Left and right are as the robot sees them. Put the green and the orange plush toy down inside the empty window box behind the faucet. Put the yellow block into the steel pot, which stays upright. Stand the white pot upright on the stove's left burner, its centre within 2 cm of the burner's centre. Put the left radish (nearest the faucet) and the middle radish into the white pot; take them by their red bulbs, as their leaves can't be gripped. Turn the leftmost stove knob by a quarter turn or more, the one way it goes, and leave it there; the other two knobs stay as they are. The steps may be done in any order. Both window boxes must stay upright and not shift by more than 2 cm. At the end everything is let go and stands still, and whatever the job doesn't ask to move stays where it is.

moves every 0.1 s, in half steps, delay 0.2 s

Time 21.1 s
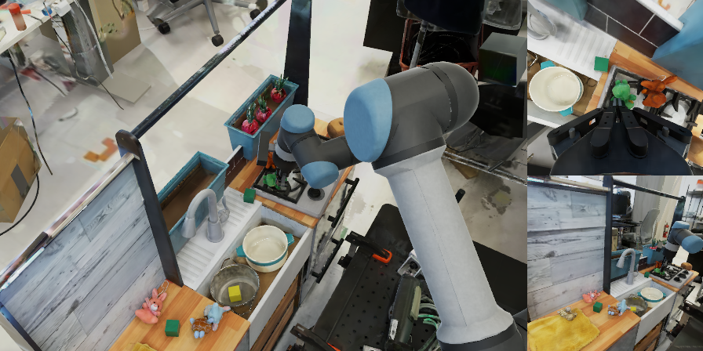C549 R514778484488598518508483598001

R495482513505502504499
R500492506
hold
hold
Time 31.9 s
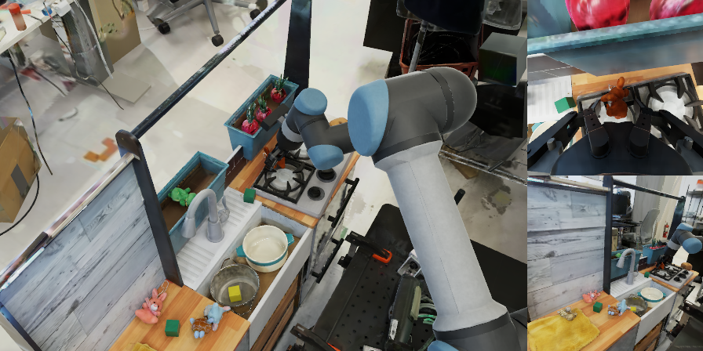C549 R512781505472594520561501579048

R500500500500500500467
R500498500500500500469
R500500500500500500469
R500500500500500500469
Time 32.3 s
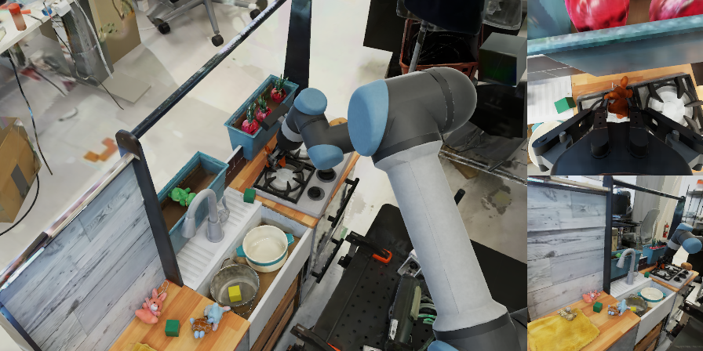C549 R512781505472594520561501579031

R506478496
R513458490
R511418476
R507394466501504503490
R481376445503508503490
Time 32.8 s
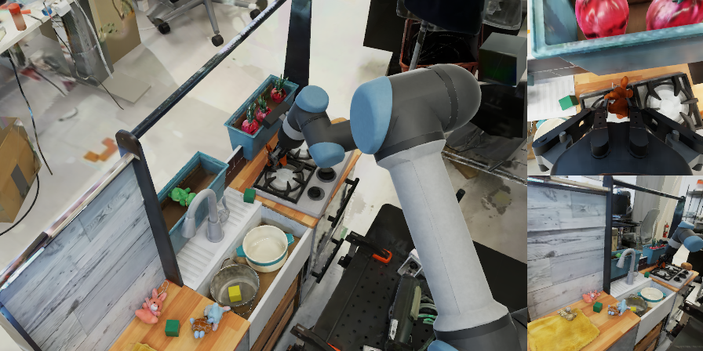C549 R513776503473594520561501579031

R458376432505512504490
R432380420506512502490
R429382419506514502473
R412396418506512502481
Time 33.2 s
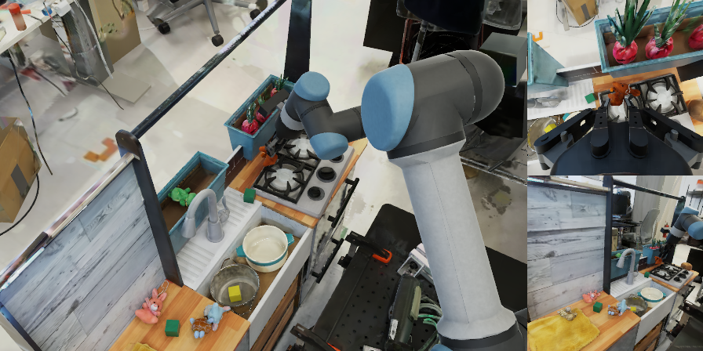C549 R507755491472593523566501575018

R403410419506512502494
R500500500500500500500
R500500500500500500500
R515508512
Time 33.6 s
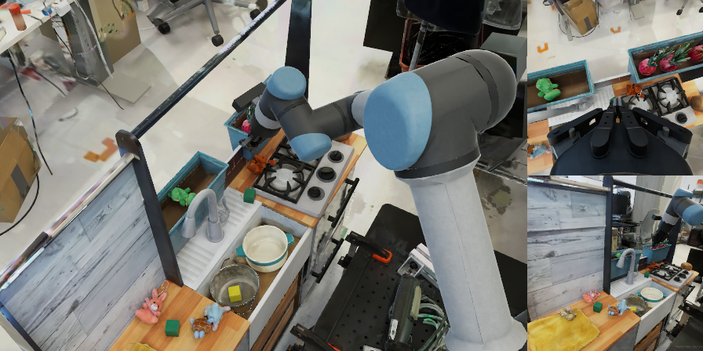C549 R493741479473592527570499571001

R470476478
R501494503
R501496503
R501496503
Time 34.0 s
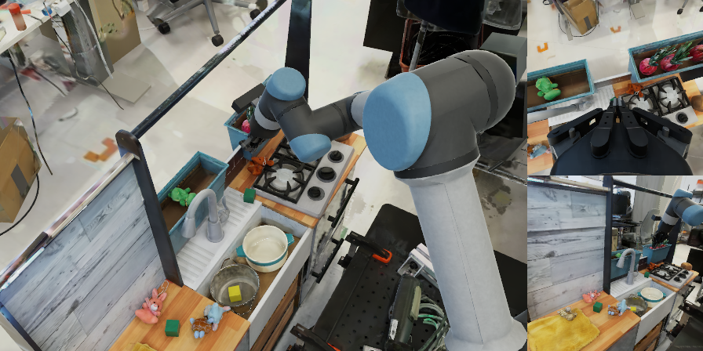C549 R495743480473593527570500572001

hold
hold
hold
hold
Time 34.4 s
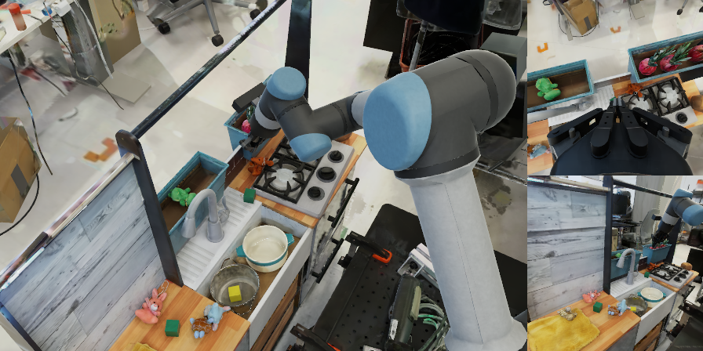C549 R496742480473593527570500572001

R507510509503494503540
R516522519506490507540
R531546536510482513540
R540564546511478515540
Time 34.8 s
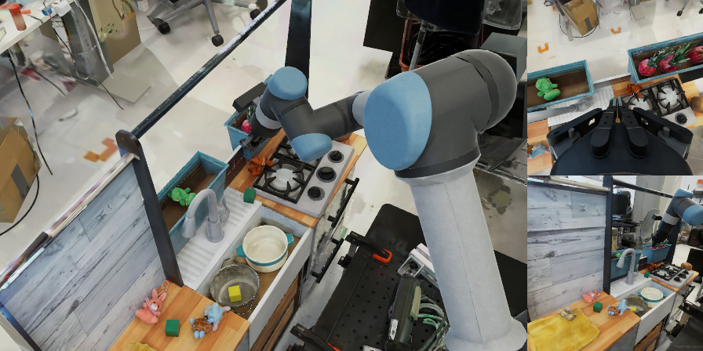C549 R497743482471591528568500574016

R543590555511476515538
R540604558508478514525
R527604551505486508512
R518592543502492505500
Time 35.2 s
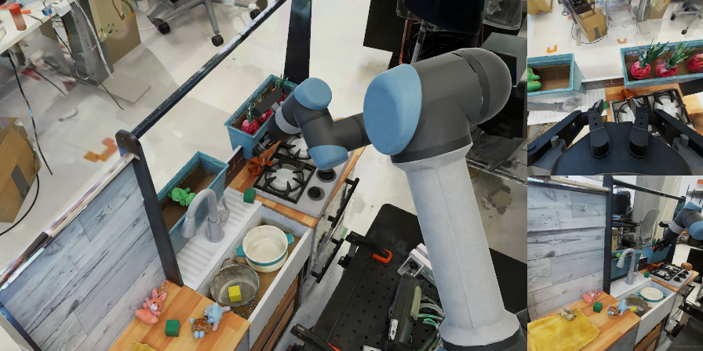C549 R503755492458586529557500582066

R506568528
R505552519
R502530507
R502520501
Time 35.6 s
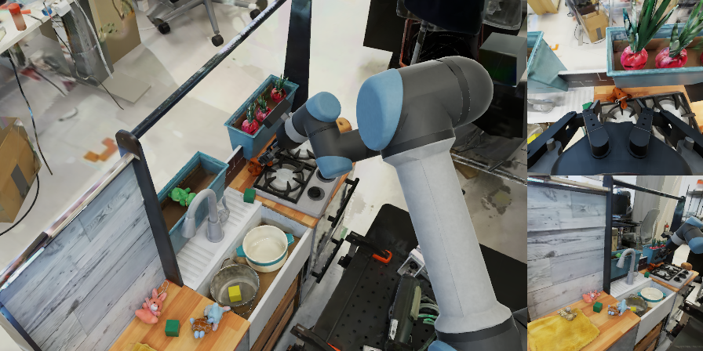C549 R505767498455584529554500584065

R501510498
R501510498
R501510496
R501510496
R501508498
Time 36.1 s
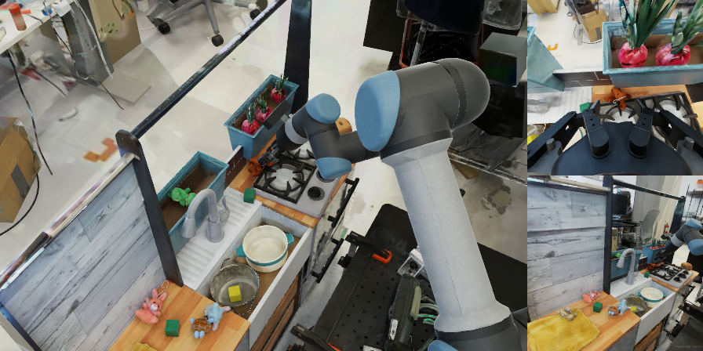C549 R506769499455585529554500584065

R501506498
hold
hold
hold
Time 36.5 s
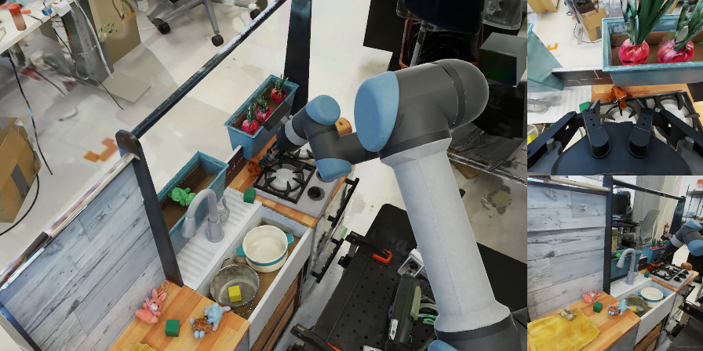C549 R506770498455585529554500584065

hold
R496506499507500494513
R493510495511500487513
R486520492521502478511
R483524489527502474500
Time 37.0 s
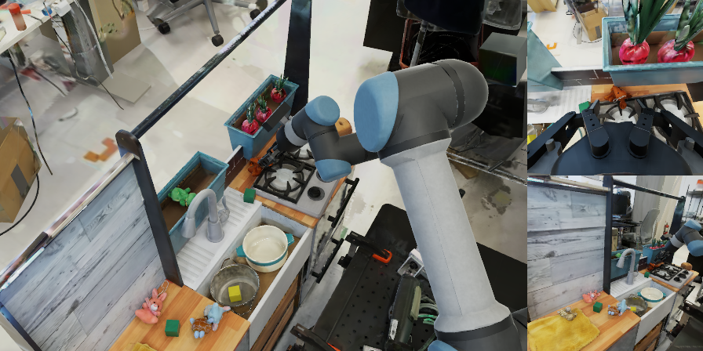C549 R505770498458585532554496584078

R479534494526502476500
R479538498521502480500
R483538506511502489500
R486530509504500495500
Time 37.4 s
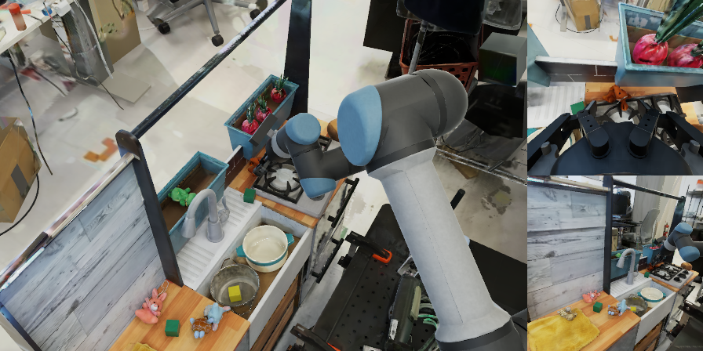C549 R502775498471584545554475581078

R493516508
R494506504
hold
hold
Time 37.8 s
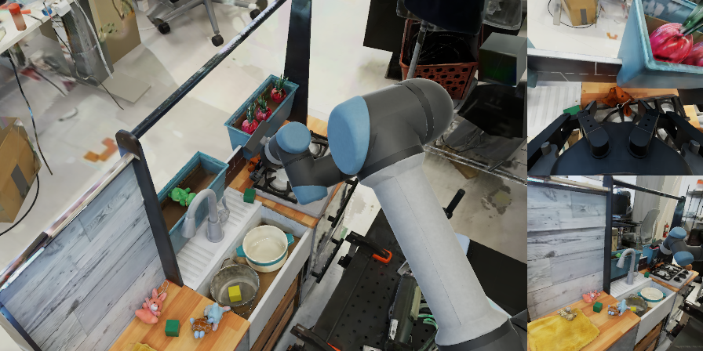C549 R501779499473584546553473580078

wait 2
R498502499
R497504501
R497504501
R497504503
R497504501
R497506501
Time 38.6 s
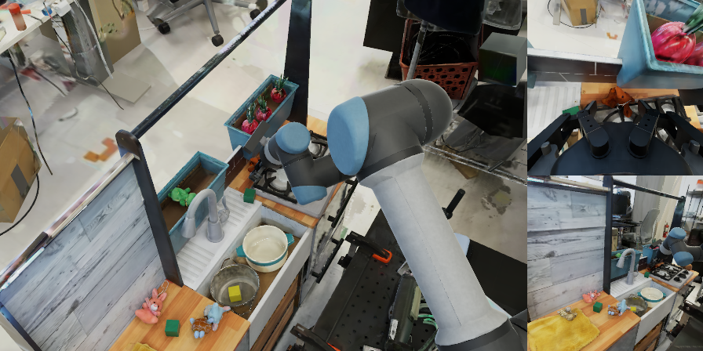C549 R501780499473584546553473580078

R497504501
R497504503
R497504503
R497504501
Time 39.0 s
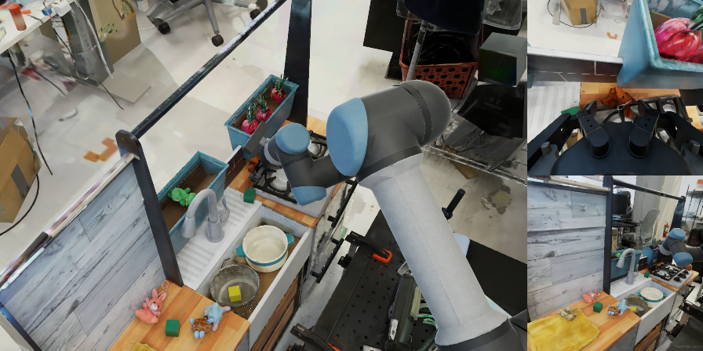C549 R500781500473584546553473580078

R497504501
R497504501
R497504503
R497504503
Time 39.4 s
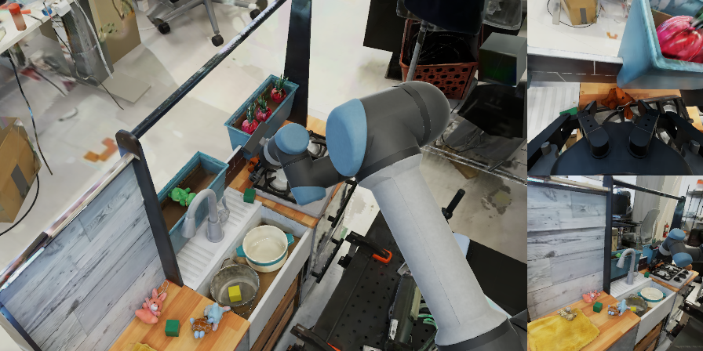C549 R500782500473584546553473580078

R495504502
R496504500
R497504501
R497504501
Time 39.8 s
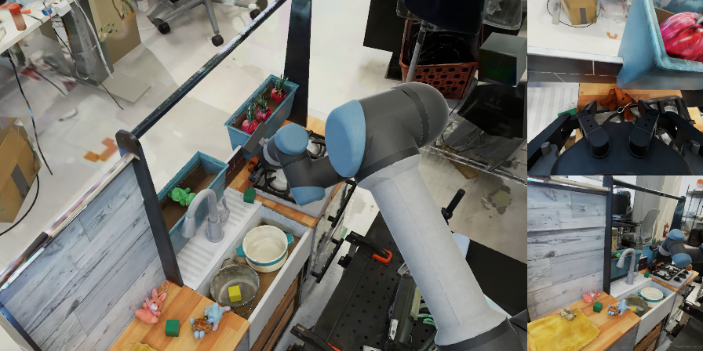C549 R500782501473584546553473580078

R497506501
R497504503
R497504503
R497504503
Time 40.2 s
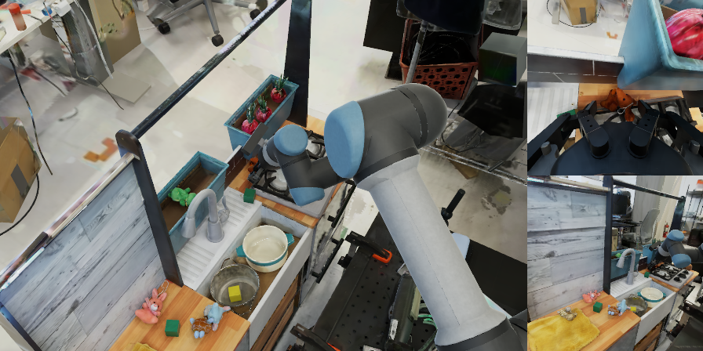C549 R499783501473584546553473580078

R497506501
R497504501
R497504501
R497504501
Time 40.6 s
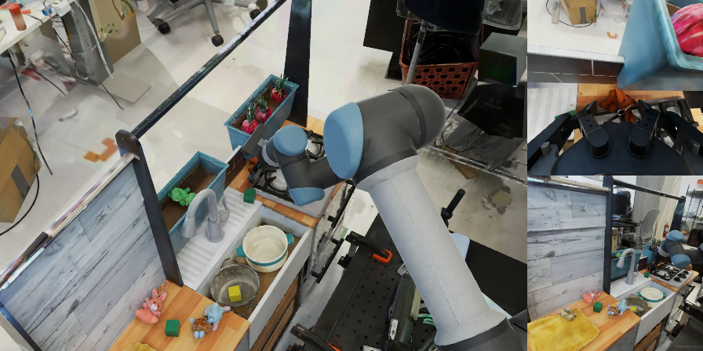C549 R499784501473584546553473580078

R497506501
R497504503
R497504503
R497504503
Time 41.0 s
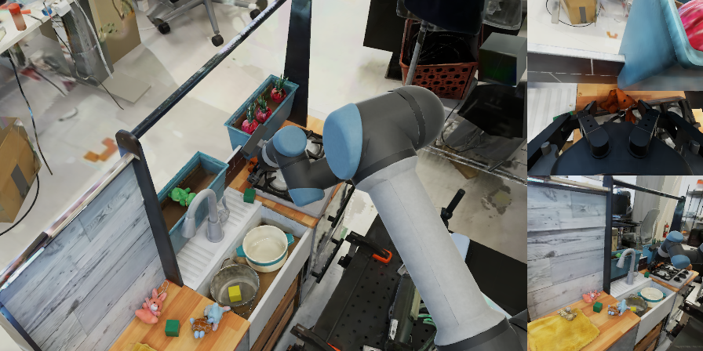C549 R499785502473584546553473580078

R497504501
hold
hold
hold
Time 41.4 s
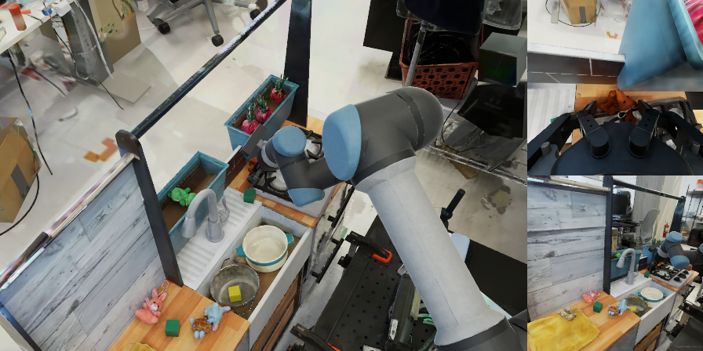C549 R499786502473584546553473580078

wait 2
R498500499500500500464
R500500500500500500464
R500500500500500500466
R500500500500500500482
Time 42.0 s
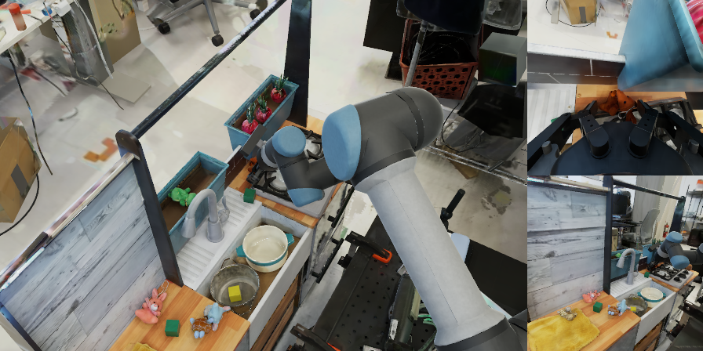C549 R498786502473584546553473580060

R500500500500500500485
R500500500500500500485
R500488496500500500485
R500474489
R502452468493498502490
R501436453487496506490
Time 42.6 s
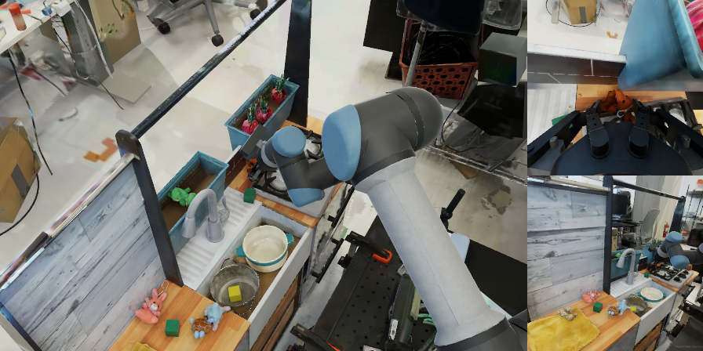C549 R498785501473584546553473580057

R500416438480494507490
R497404435477494508490
R491382441477494508490
R483366450480494507490
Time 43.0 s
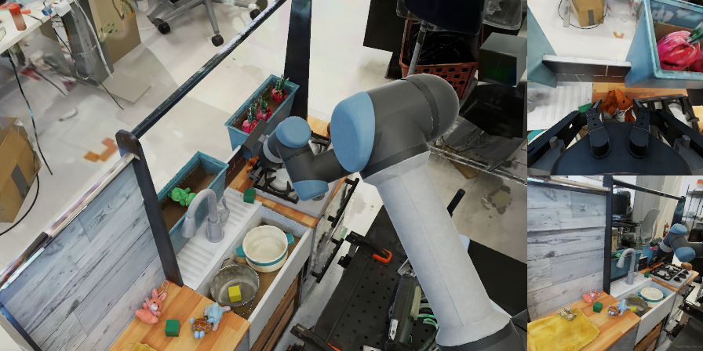C549 R498773491469588536551484584057

R475354458484494507490
R471354459485496505490
R442370452487496506490
R416388446490498505490
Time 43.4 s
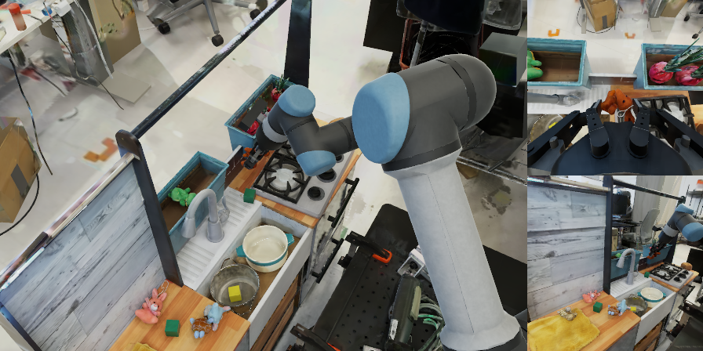C549 R495750482464590524548496587057

R384432440494498504490
R372462442
R373502446
R385522453
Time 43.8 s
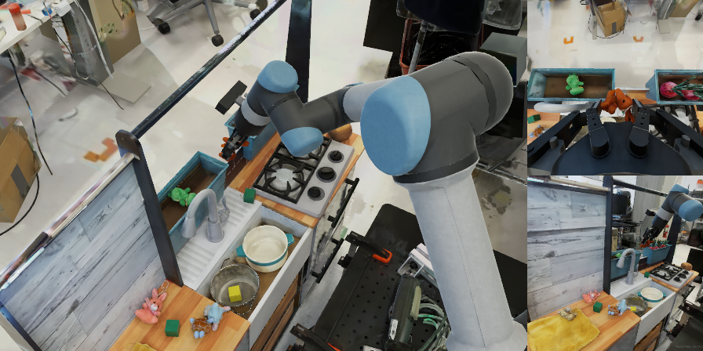C549 R477737472462591518547502588057

R427552474
R463568490
R493570502
R496560500
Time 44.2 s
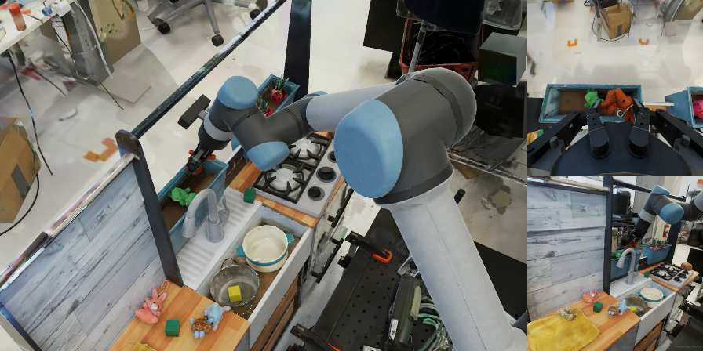C549 R462744467462591519547502588057

R497544501
R497536501
R499518502
R499506502
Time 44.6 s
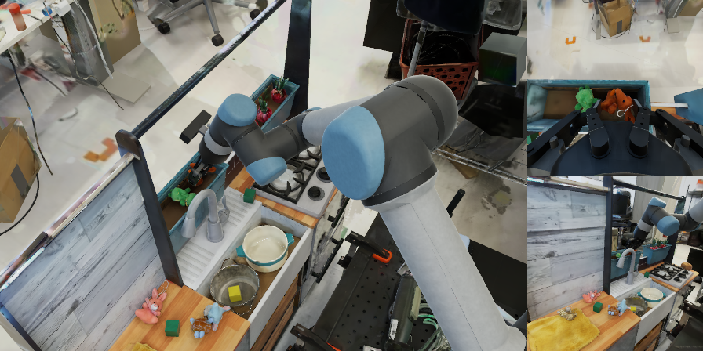C549 R462754467462591519547502588057

hold
hold
R500498500500500500516
R500498500500500500516
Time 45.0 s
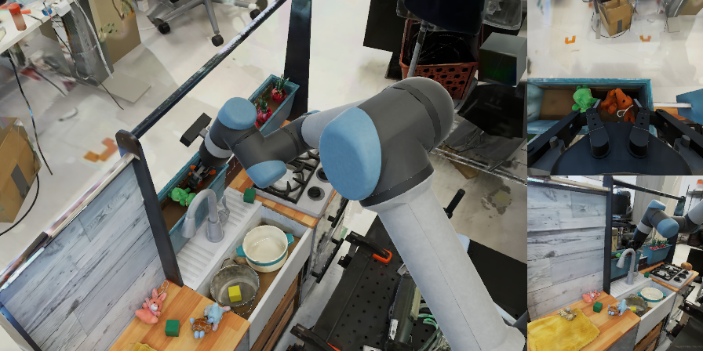C549 R462755467462591519547502588057

R500498500500500500516
R499498502500500500507
R499498502
R500498500
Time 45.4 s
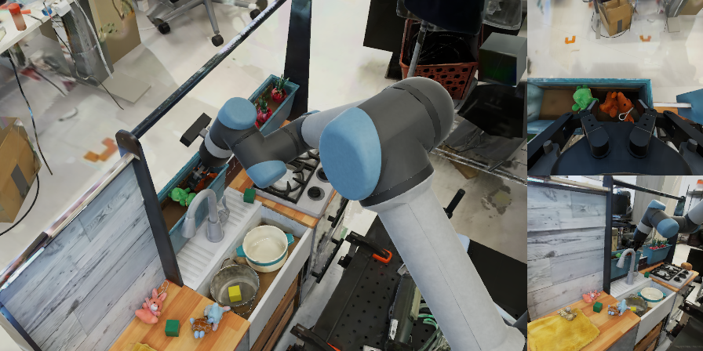C549 R462755467462591519547502588073

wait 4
R503478499
R508460497
R529430498
R549418502
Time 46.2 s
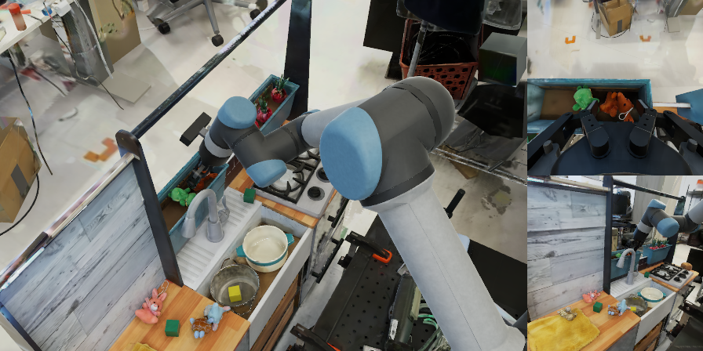C549 R462752466462591519547502588073

R590440518
R618472533
R642510527499492491500
R641522512498484482500
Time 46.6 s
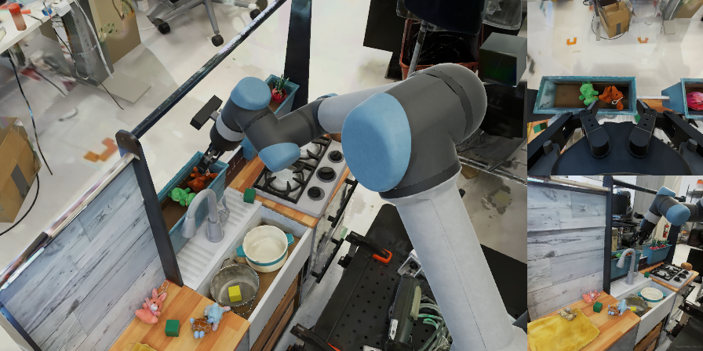C549 R475742469462591518547502588073

R616540466496468462500
R595550432492460450500
R566556401491452441500
R557558398491452441500
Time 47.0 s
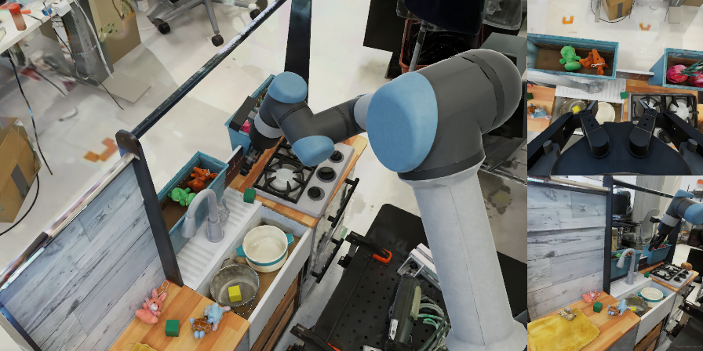C549 R497748465478597511532496595073

R543568394493452441500
R539580393492454443500
R525602402492464454500
R513616411492472465500
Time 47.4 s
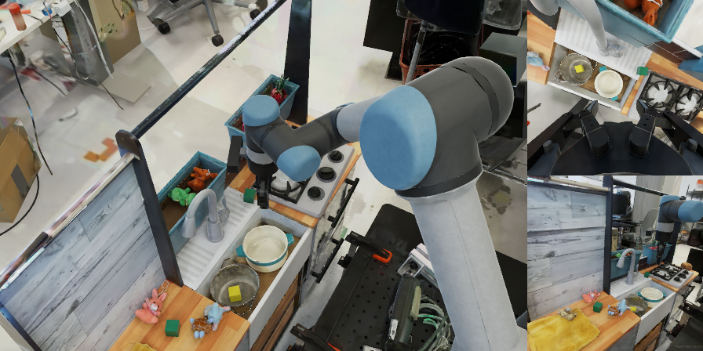C549 R506759447512599505501495600073

R500616434495484479500
R494606448496490488500
R493578469
R493560478
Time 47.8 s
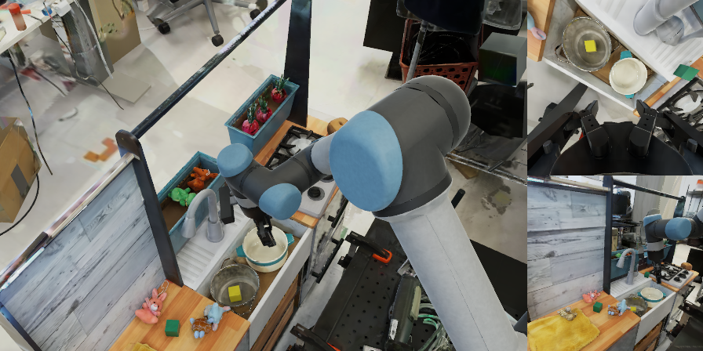C549 R507777434528596505488499599073

R495530490
R496518494
R499506497
R499506497
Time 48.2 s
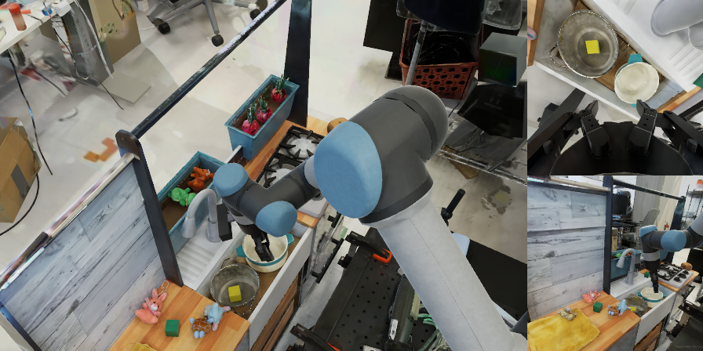C549 R506784432528596504487499599073

R501506496
R501506496
R501504498
hold
hold
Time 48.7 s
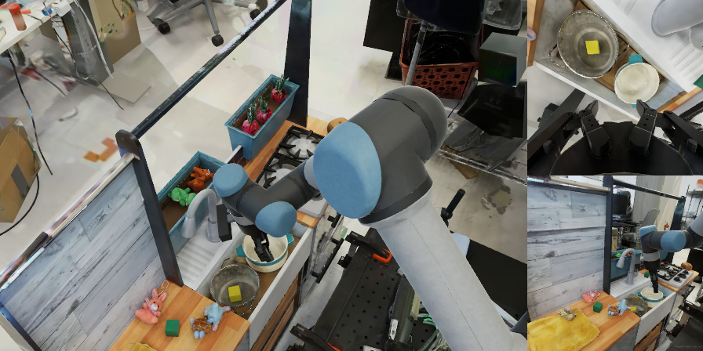C549 R506785432528596504487499599073

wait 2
R497518497500502500460
R496536494500506500460
R491562495502506501460
R488574498502506501471
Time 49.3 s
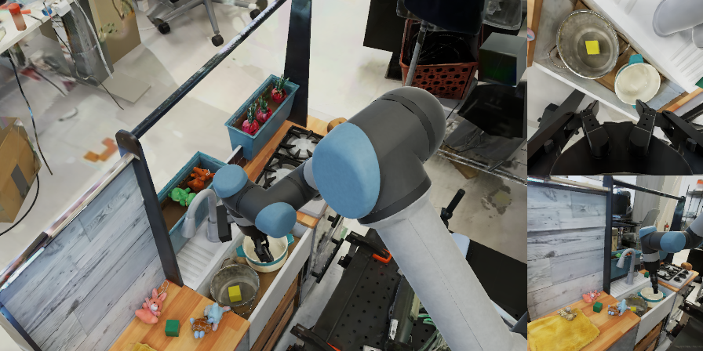C549 R506787431529596504488500599055

R492570499500502500486
R498558499
R506540502
R507534505
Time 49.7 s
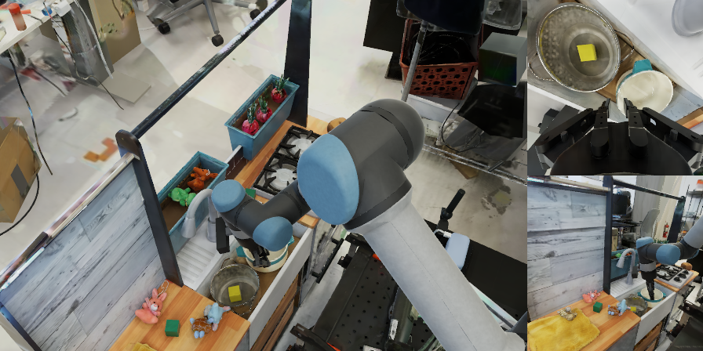C549 R505799431529596503491500600026

R505518504
R503508503
R500498504
R500498504
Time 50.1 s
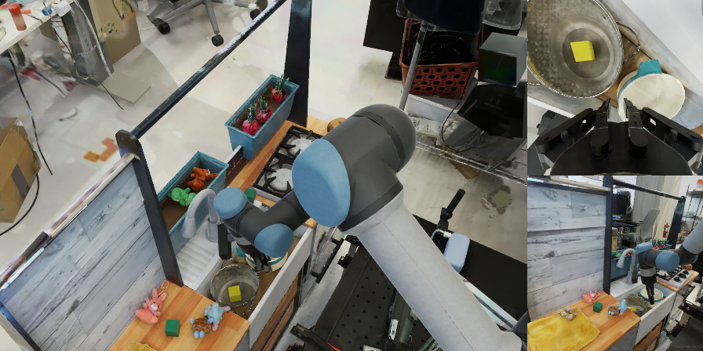C549 R505804431529596503491500600026

R500498504
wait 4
R499498502502500501474
R500498500502500501474
R500498500500500500476
R500498500500500500492
